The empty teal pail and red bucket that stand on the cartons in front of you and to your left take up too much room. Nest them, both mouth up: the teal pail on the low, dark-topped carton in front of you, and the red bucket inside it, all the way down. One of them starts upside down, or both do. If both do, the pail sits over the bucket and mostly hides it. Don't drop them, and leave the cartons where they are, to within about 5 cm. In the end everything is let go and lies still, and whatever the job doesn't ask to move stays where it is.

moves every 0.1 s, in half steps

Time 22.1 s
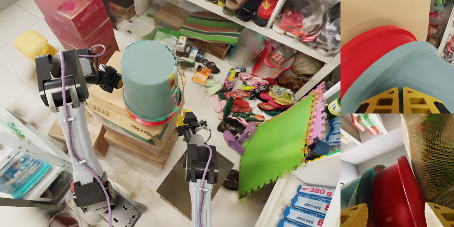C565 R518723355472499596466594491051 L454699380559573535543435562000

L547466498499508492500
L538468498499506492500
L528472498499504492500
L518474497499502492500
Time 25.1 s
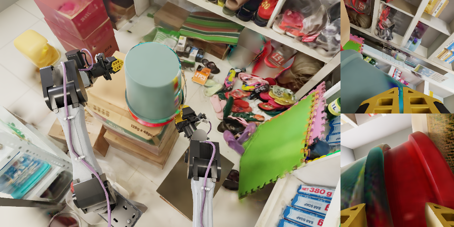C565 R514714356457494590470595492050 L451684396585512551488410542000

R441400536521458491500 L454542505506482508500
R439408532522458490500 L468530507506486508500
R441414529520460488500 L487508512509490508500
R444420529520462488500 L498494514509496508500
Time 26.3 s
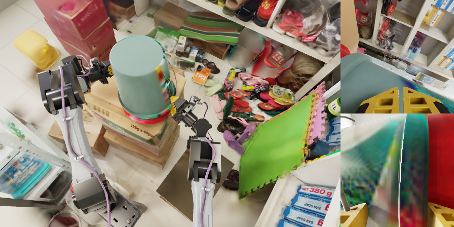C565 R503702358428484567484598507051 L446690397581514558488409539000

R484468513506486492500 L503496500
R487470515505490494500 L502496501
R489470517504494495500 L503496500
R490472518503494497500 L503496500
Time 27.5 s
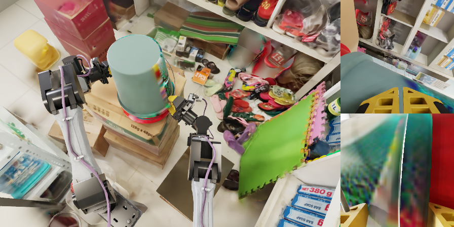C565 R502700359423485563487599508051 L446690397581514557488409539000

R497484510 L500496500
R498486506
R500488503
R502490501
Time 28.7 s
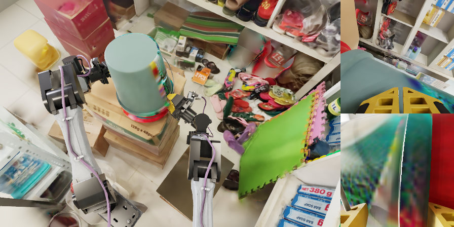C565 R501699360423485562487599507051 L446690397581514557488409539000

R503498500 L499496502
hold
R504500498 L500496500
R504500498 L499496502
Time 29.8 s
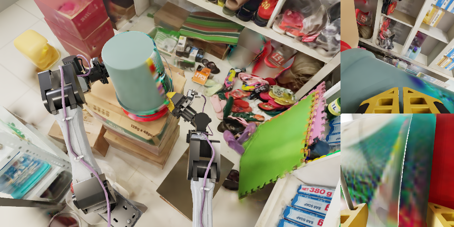C565 R501696361423483561487599511051 L446690397581514557488409539000

R517574486488502492500 L494506495495498503500
R523586483485502490500 L489512491489498509500
R532598475482502487500 L483520483484496518500
R539608470476500485500 L478530476480494527500
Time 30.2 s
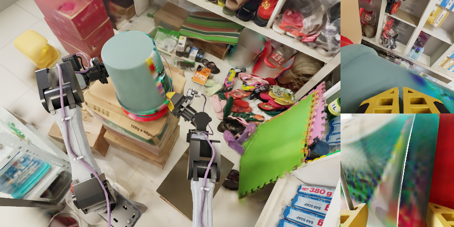C565 R501697360422484561490599514051 L446689396581519556492410543000

R543612468470510493500 L475542468476496535500
R546604471466518500500 L471552460472498542500
R549588476467528508500 L469554453472504545500
R550572485468536513500 L469546450474510549500
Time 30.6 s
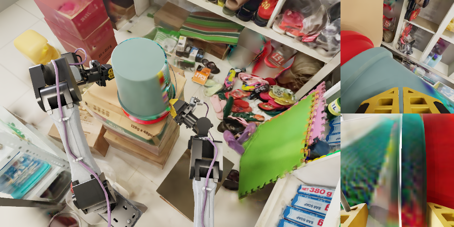C565 R504705357427490567491599506051 L445693391577539551507415553000

R557572485466544516500 L472534447478516547500
R560584482461548522500 L475526442478520544500
R557598488461550525500 L480522443479522540500
R549612492461550527500 L483518443479522537500
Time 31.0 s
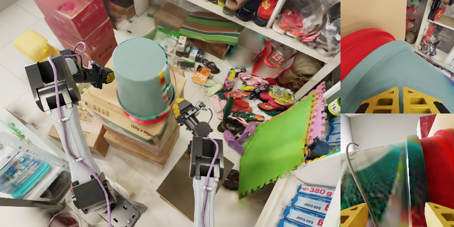C565 R511704359445488582484599504051 L443695385572557541529423557000

R543630489461546530500 L484516447481520531500
R530648483460540529500 L489512454484518525500
R519656469461526522500 L490508468489512517500
R515666455457514516500 L491508479491508511500
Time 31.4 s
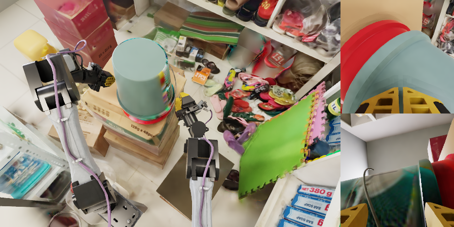C565 R514702365462482590474596508051 L442696380568566532540430558000

R514666449457508511500 L489506488494504508500
R511658449459504508500 L489506491495502506500
R507654448459500505500 L491506492495502506500
R506656447459500505500 L491508492496502505500
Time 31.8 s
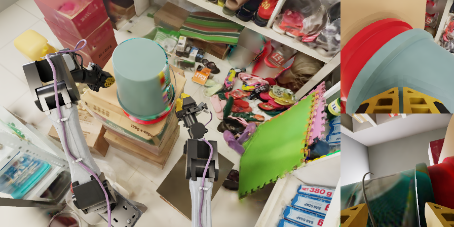C565 R515705364465482592472596508051 L442695379568567530542431559000

R504652449459498505500 L494506495
R501638459462502507500 L496506492496502505500
R502618473468508510500 L499508492
R506588490475512511500 L500506494
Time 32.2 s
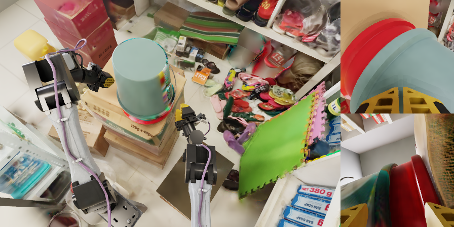C565 R516719359466492594469595497051 L441696379567569529545433559000

R512560502482516511500 L500504497
R510548506485516508500
R505550504485514508500
R501558498484514510500
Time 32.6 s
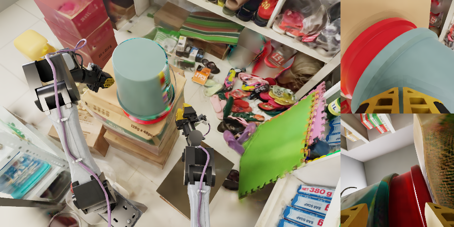C565 R518721361474491596465594499051 L441696378566569528545433559000

R503564497481514510500
R502562494482510509500
R501552493483506504500
R501544493485504503500
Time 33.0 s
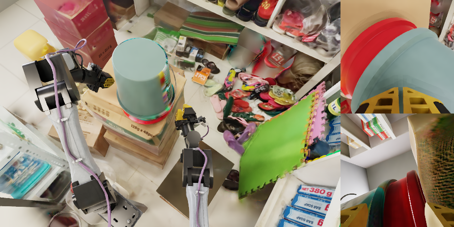C565 R519723362479492597461592499051 L441696379566569528545433559000

R498542493486502501500
R496540492486502501500
R495540490487500500500
R495536490489500501500
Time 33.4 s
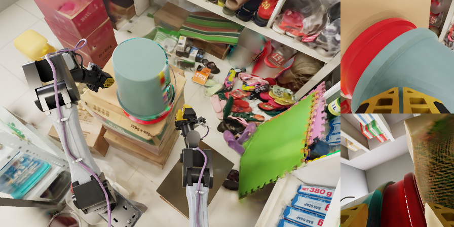C565 R519725362480494598461592497051 L441696379566569528545433559000

R495530490492500501500
R498520493
R498506499
R500496503
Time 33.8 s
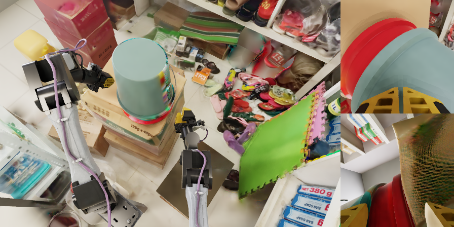C565 R518729360480499598461592493051 L441696379566569528545433559000

R500492503
R500492503
R500494503
R500494503
R500494500
hold
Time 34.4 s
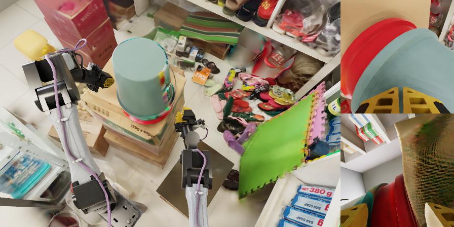C565 R518728361480498598461592494051 L441696379566569528545433559000

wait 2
L504504495498504493500
L508506491497506485500
L514514480497510476500
L523530464490514465500
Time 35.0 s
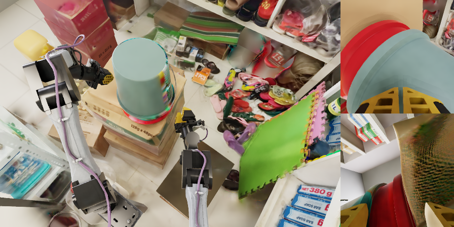C565 R518729360480499598461592493051 L441693381569567528545430556000

R502494501 L535536456487510468500
R500494503 L542526460488506477500
R500492503 L553512466491502482500
R500492503 L559506474495502488500
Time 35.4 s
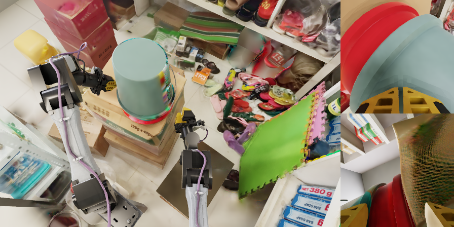C565 R518729360480499598461592493051 L445699375575562522540430559000

R500492503 L562494489501502490500
R500494503 L560478504505502494500
R500496503 L559476505505502494500
R500496503 L564476505504504493500
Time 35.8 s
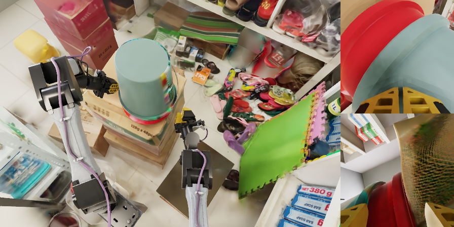C565 R518729360480498598461592493051 L448700374574563523540431560000

R500496503 L565478500503504490500
R500496503 L564480499503504490500
R500496503 L561480496501504490500
R500496503 L561482496501506490500
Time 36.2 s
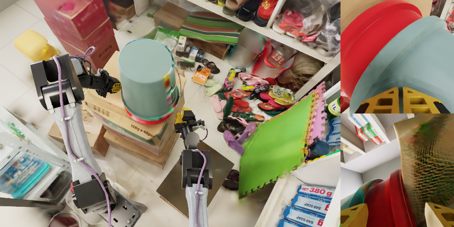C565 R518729360480498598461592493051 L451700375574563524540430559000

R500496503 L562482495501506490500
R500496503 L563482493501506490500
R500496503 L559482492501506490500
R500496503 L552484491499506489500
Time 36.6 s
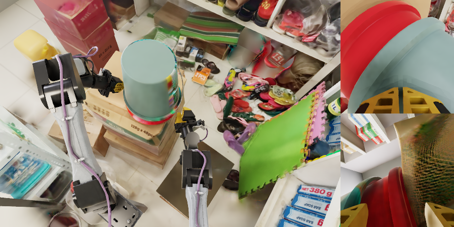C565 R518729360480498598461592494051 L453699375574563525540430559000

L546484492499506489500
L545484491499506489500
L543486489499506489500
L542486491499506489500
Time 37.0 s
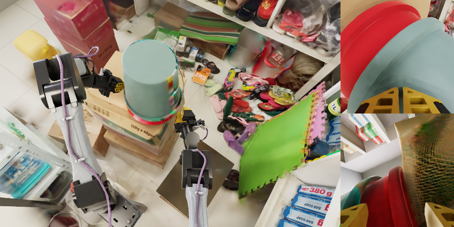C565 R518729360480498598461592494051 L454699375574563525540430559000

L541486492499506489500
L538486493499506489500
L531486492501504490500
L522488493499502492500
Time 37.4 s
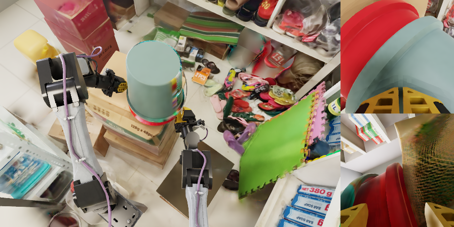C565 R518729360480498598461592494051 L457699374576561523540429558000

L514490493500502494500
L506492500
L503494500
L503494500
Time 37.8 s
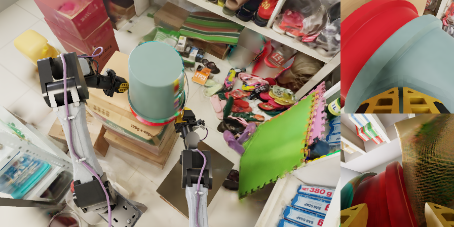C565 R518729360480498598461592494051 L458698374577560522539429558000

L501494498
L501494498
L501494498
L501496498
L501496498
hold
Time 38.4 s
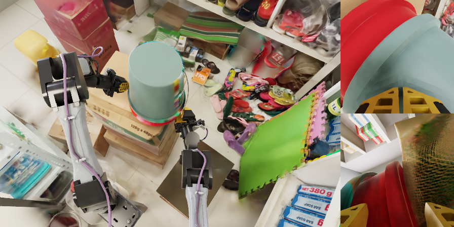C565 R518729360480498598461592494051 L459698374577559523538428558000

hold
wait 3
R490498505 L485498508503498497500
R482494509 L469496518505494494500
R477490512 L457488535512490486500
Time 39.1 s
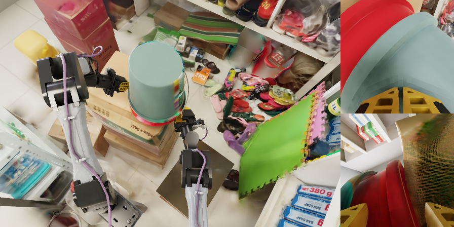C565 R517728361479497598461592494051 L459696375579557523536427558000

R474490512 L443486552518486481500
R484482513 L440494559521482478500
R493474515 L432512558519476477500
R497466516 L438526555518474476500
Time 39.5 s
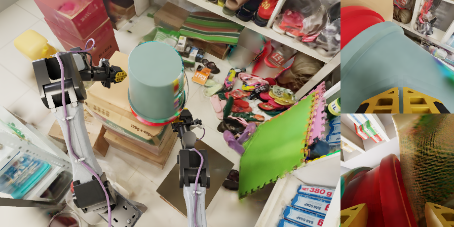C565 R514728361479498598461592493051 L456687382584543532523417551000

R497458519 L444528560522474477500
R496452520 L449522564524474478500
R495446522 L450522562525474479500
R493438523 L449526557524474481500
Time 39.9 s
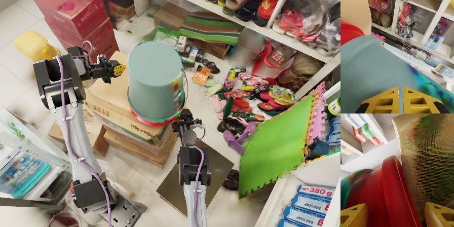C565 R515727361480502598460591491051 L455684390586528543507411545000

R492432522507498498500 L449526554523474483500
R491424523510498498500 L450526550520476486500
R491414526514498499500 L451522545520476488500
R490408528517498499500 L454524532518480494500
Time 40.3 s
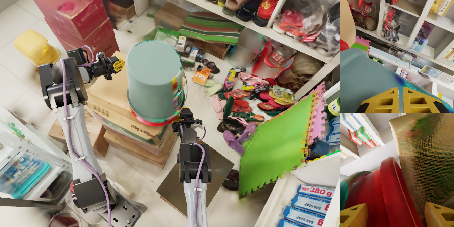C565 R515727361480506598460591486051 L454683396585517550494409540000

R490404528517498499500 L458526522514482499500
R490404528518498500500 L460532513512484502500
R488402529520498498500 L461538509509486505500
R485400530521498500500 L461544506508486506500
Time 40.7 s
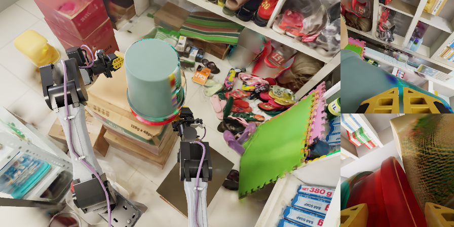C565 R515725361481508598460590485051 L453682398585513551492408537000

R485400530523498498500 L462548505506486505500
R487396531524498499500 L464542506506486505500
R487392531525496498500 L467524511508486506500
R487392531527496499500 L476502516511490509500
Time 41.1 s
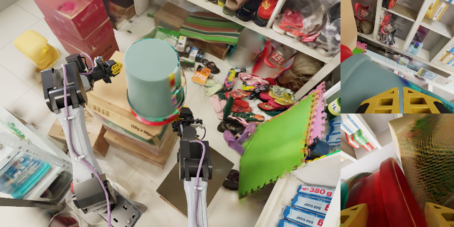C565 R515725360482510598460590483051 L450689397583514554490408539000

R487392531527496499500 L489488517511494509500
R488390532528496500500 L497486513508496506500
R488390532528496500500 L499488510507498504500
R487390534530496499500 L501488508507500504500
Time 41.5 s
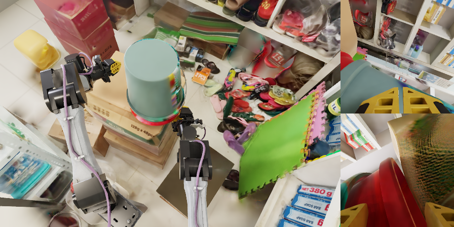C565 R515725360481511598460590482051 L449689398581514557491407536000

R487390534530496499500 L502488504
R490392533530496499500 L503492503
R490394533530496499500 L504494501
R490400531528496500500 L503494500
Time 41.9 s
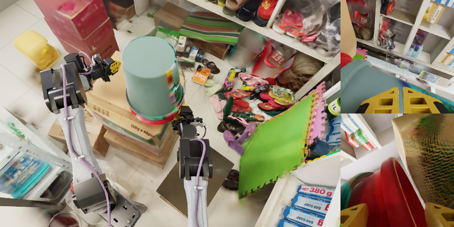C565 R515722362481510598461591484051 L448688398581514557492406534000

R489412525527496502500 L502494501
R490436515523498501500 L500496500
R490470502514498502500 L500494500
R492510491 L500496500
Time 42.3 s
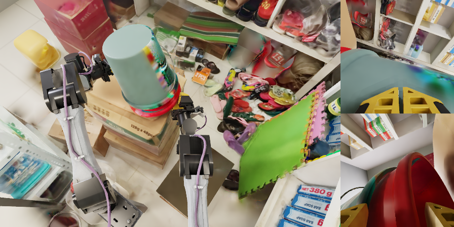C565 R513704367480492598461592500051 L448688398581514557492406534000

R497548485489498501500 L500496500
R508574481479502500500 L503496500
R513582482476502501500 L505494497
R513580482477502499500 L505494497
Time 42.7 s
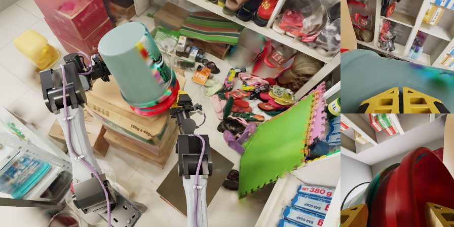C565 R512701367479488597461592503051 L447688399580514558492406534000

R511580483477502499500 L504494498
R510578482477502499500 L504494498
R507572485477502499500 L504494498
R505556491482502500500 L503496500
